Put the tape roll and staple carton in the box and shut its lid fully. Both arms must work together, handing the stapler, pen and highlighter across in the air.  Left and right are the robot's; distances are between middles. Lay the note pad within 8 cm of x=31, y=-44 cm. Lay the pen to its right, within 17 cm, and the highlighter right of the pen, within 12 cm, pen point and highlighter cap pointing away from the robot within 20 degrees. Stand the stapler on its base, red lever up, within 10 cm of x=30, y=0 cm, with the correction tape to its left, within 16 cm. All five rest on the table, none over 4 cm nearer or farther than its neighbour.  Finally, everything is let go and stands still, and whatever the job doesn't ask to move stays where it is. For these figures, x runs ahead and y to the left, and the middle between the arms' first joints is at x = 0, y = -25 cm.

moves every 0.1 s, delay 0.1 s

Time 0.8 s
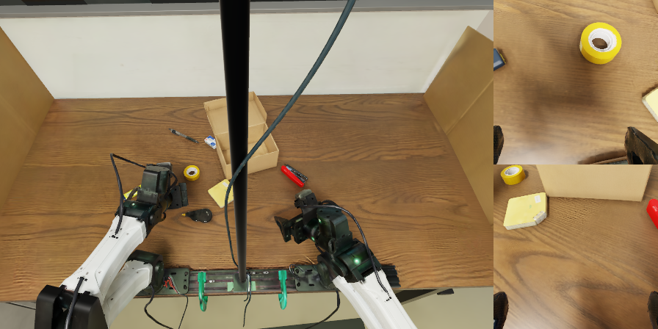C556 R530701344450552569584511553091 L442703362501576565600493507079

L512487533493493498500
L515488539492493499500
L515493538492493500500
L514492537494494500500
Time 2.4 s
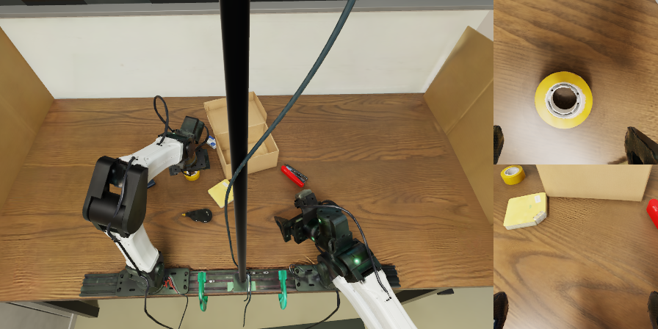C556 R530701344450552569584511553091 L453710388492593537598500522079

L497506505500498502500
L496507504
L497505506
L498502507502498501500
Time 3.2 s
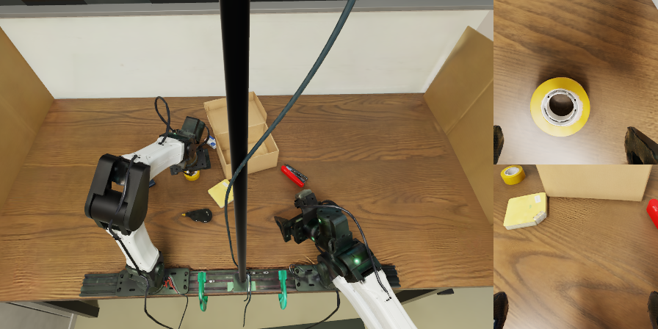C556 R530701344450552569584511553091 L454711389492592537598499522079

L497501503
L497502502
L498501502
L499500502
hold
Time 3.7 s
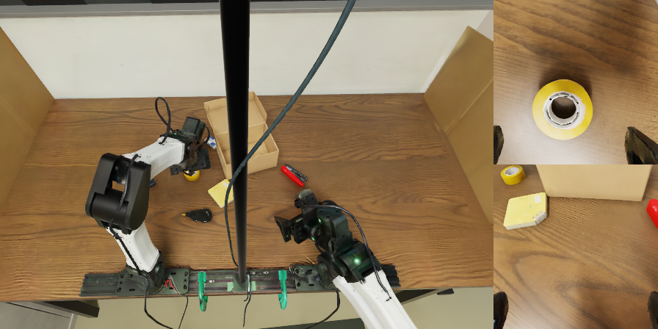C556 R530701344450552569584511553091 L453712390491592537597500523079

hold
L500499502
L500499501
L500499501
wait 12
L498510503
L494522506500502500500
L493533503
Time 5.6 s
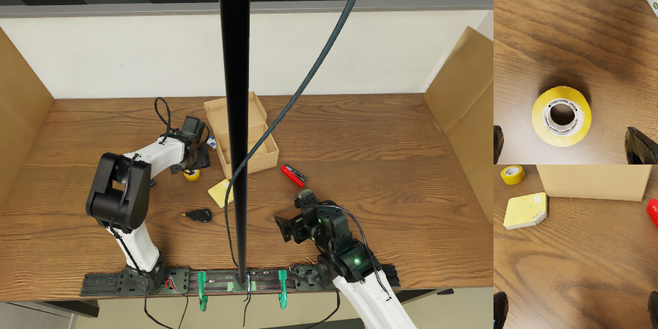C556 R530701344450552569584511553091 L453712392491591541597499524079

L493543494494502502500
L497541489493503501500
L499536489494503501500
L500525489495503501495
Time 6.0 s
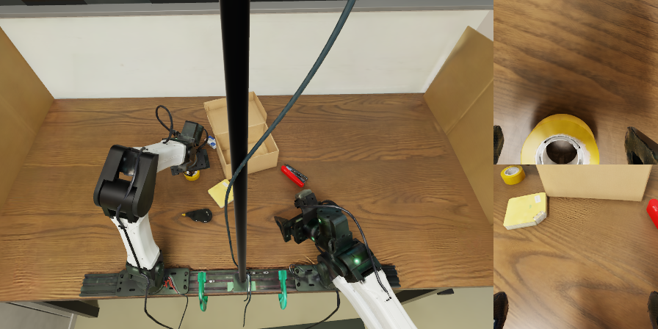C556 R530701344450552569584511553091 L451722396491590542597499524079

L500519487495503501495
L500514487495502500490
L500512487495502500490
L501512487495502500490
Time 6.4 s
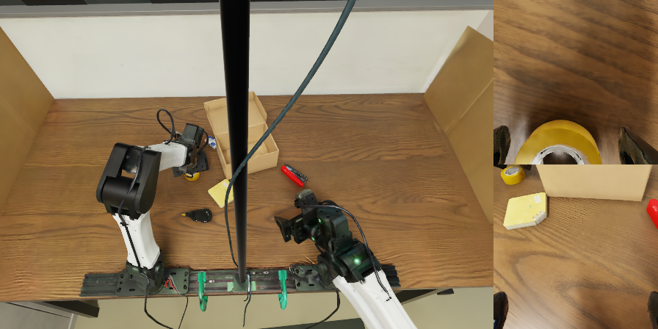C556 R530701344450552569584511553091 L451723396490591541597499524068

L502512487495501500490
L502510489496501500490
L502507493497501500490
L506485500501500500490
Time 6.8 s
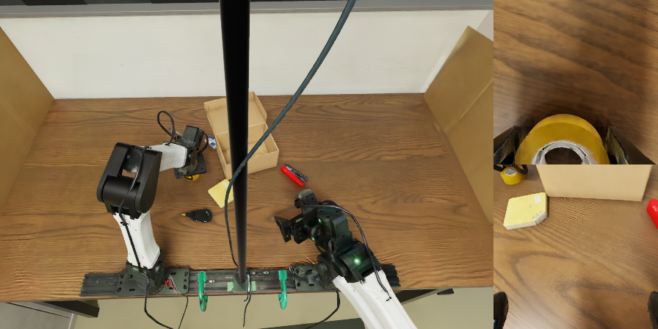C556 R530701344450552569584511553091 L451725394490591539597500524055

L510466505504500500495
L514446509504495499495
L520428516507490497495
L529421525509485497505
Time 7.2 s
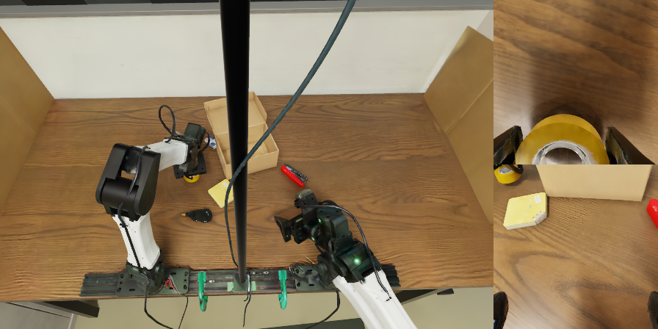C556 R530701344450552569584511553091 L452720391489594533597503525054

L533425526508480498500
L539431527509478499500
L542441527509476499500
L541454525508481499500
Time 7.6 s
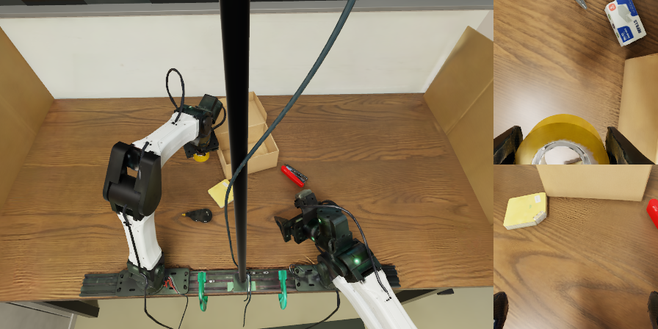C556 R530701344450552569584511553091 L463697398484593532592503539054

L539461525509486499500
L536472523508491499500
L534480520506494499500
L532488517504496499500
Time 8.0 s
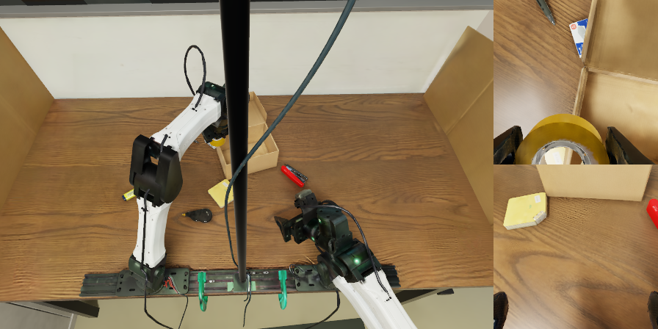C556 R530701344450552569584511553091 L476688405481592533588501548054

L531493515504497499500
L529498513504497499500
L528501511504498499500
L524503510503498500500
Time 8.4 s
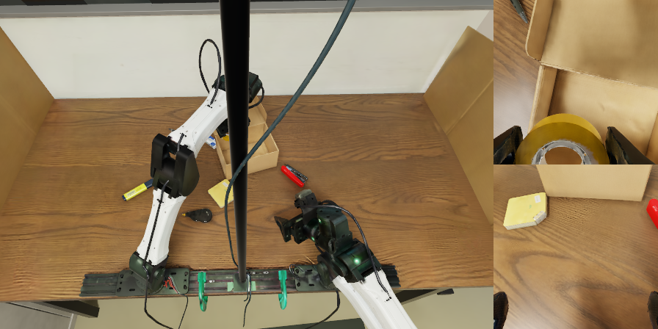C556 R530701344450552569584511553091 L485688410481592533587500550054

L520504509503498500500
L515505510504498500500
L511504510504498500500
L509504509503498501500
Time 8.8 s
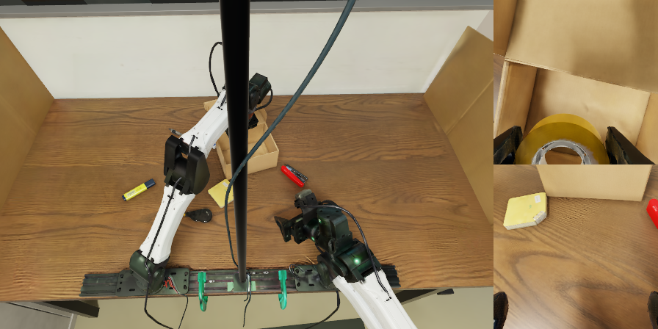C556 R530701344450552569584511553091 L491692412482593533587499550055

L507504507503499501500
L506504505
L504503502501499502500
L502506500
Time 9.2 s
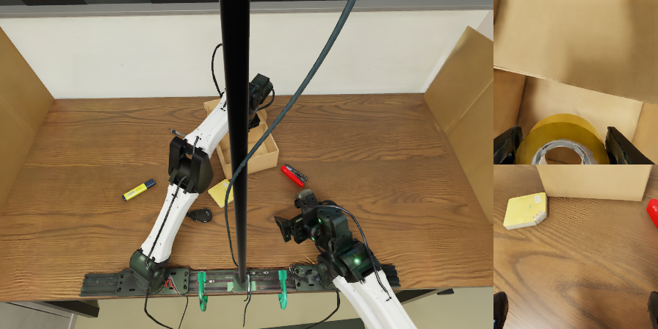C556 R530701344450552569584511553091 L492694415482592534586498550055

L503507501
L502506499501499502500
L501504498
L501501498
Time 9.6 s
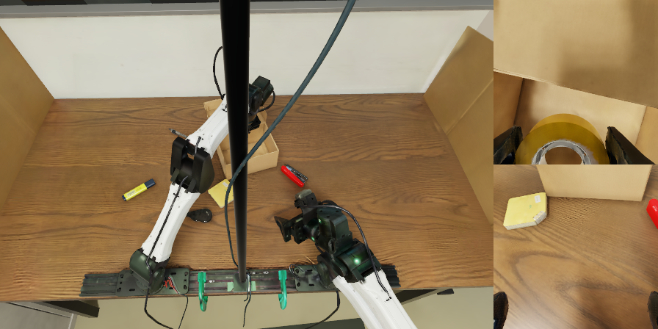C556 R530701344450552569584511553091 L493697415481593533586500550055

L501500498
L501500498
L501500498
L502497499
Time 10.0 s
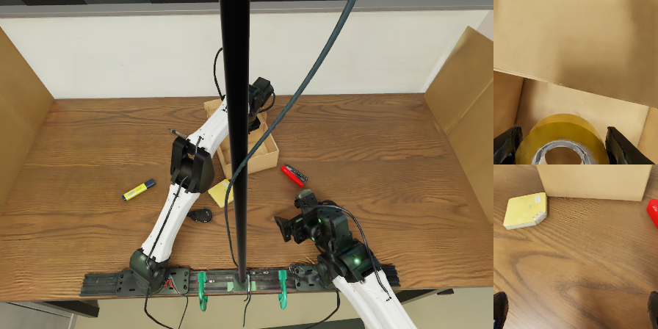C556 R530701344450552569584511553091 L493697415481593532586500551055

L501497499
L500498500
L499498500
hold
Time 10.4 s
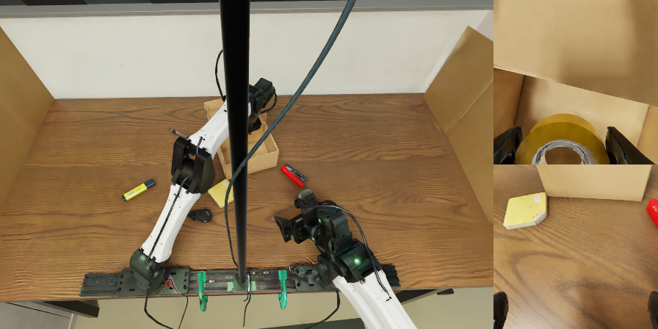C556 R530701344450552569584511553091 L493697415479592533586501551055

hold
hold
L500505495
L500512491
L500522490
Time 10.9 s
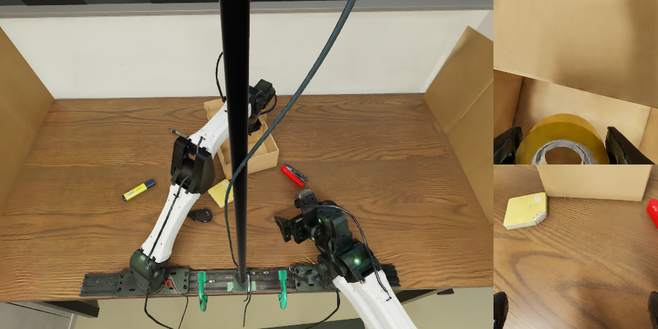C556 R530701344450552569584511553091 L493700415479592533586502551055

L500522493
L500520496
L498519497
L498521497500501500500
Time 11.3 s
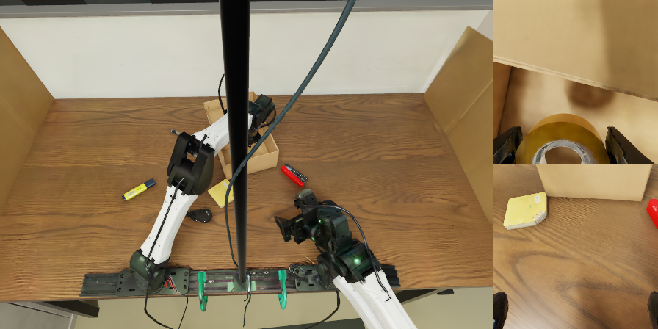C556 R530701344450552569584511553091 L493713413478592532586503551055

L498523497499501500500
L500515499
L501511500
L501507501
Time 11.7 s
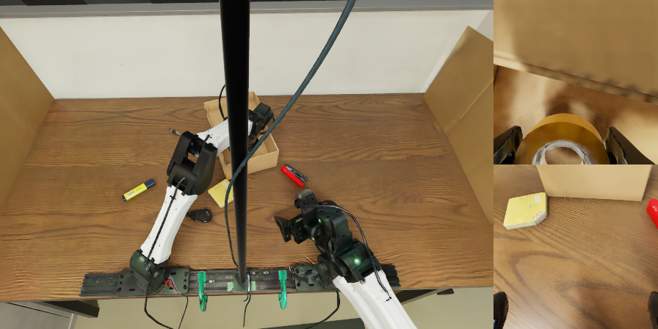C556 R530701344450552569584511553091 L493720412478592532586503551055

L501507500
L500507500500501500514
L500507500500501500512
L500504501500501500507
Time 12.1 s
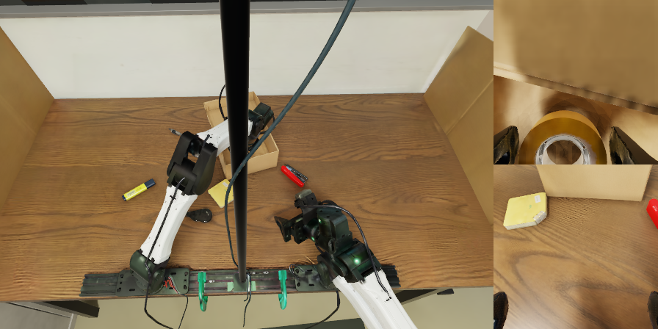C556 R530701344450552569584511553091 L493720413479592533586502551063

L501499502
L500484507500501498500
L499469512500501496500
L502449513502501495500
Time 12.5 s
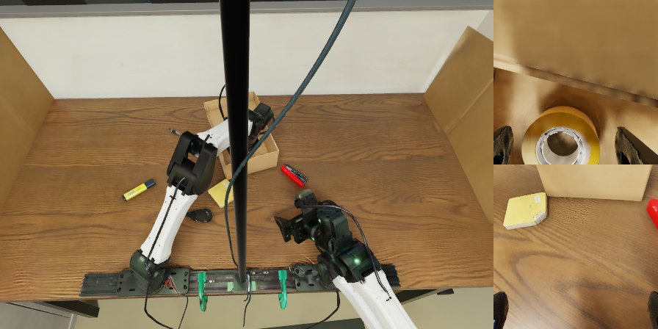C556 R530701344450552569584511553091 L493718412478592531586503551066

L503439510502502495500
L497434506503506495495
L493432505504510494495
L475440497502517496490
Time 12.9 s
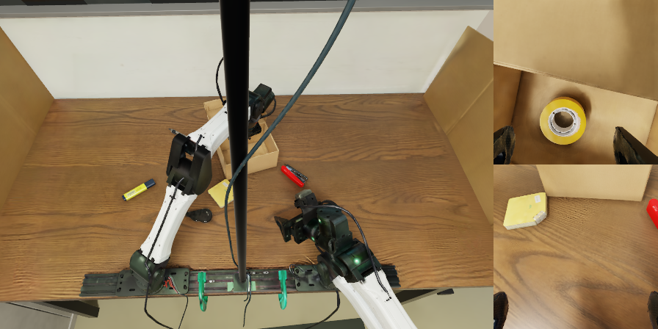C556 R530701344450552569584511553091 L492699413480593532588502548062

L462437493503523496490
L455443488503525497490
L457457486501525498495
L463473485499525500500
